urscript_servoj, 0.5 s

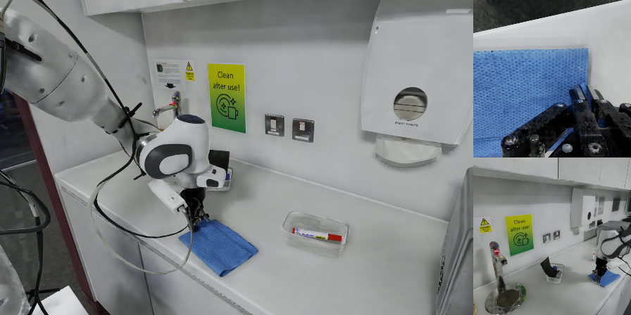R joints 2 -5 -1 -144 12 139 -1, 453 25 23, 0 12 -99, 12 99 12, 9. Camera 56 -537 539, 66 63 -40, 68 -73 -3
servoj([0.0312, -0.0945, -0.0200, -2.5217, 0.2047, 2.4300, -0.0255])
rq_move(230)

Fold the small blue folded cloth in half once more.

servoj([-0.0113, -0.0627, -0.2592, -2.4680, 0.8057, 2.1187, -0.6899])
rq_move(255)
